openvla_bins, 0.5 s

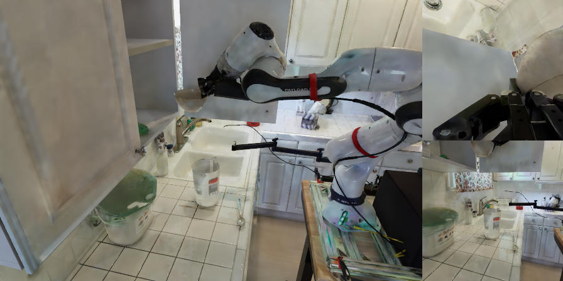R -24 -171 954, -47 36 81, -87 -3 -50, 7. Camera 856, 0 -90 -44

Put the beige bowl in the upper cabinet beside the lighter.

89 123 141 128 128 128 0
